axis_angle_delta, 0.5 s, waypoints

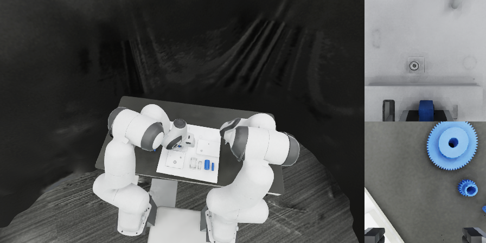R 394 -311 64, -10 20 -98, -60 -79 -10, 76. L 392 33 30, 0 0 -100, -8 -100 0, 11. Camera -155 -14 1215, 53 3 -85, 10 -100 2

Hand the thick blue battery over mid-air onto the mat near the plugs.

right position: -5.9 6.5 0.9; rotation: 0.21 0.22 -0.95 25.0; gripper: 7.5
left position: 0.5 2.5 4.1; rotation: -0.47 -0.26 0.85 0.1; gripper: 0.0
